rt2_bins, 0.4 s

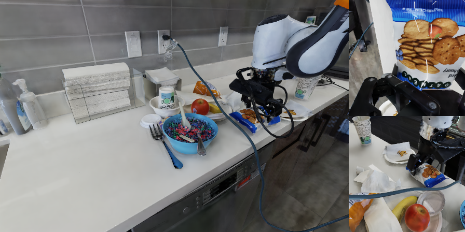R 504 79 29, 1 -21 -98, 100 -2 2, 88. Camera 194 667 367, 73 -46 -50, -54 -84 0

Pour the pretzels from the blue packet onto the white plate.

0 128 137 170 128 128 128 0
